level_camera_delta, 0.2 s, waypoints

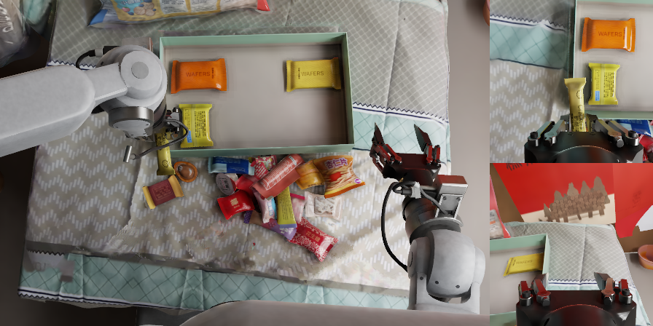R 262 1064 297, -7 56 83, 99 12 0, 69. L -146 1081 282, 2 100 1, 100 -2 7, 23. Camera 1176, 0 98 21, 100 0 0

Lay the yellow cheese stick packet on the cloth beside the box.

R500500500500500500499 L466502514500501501497
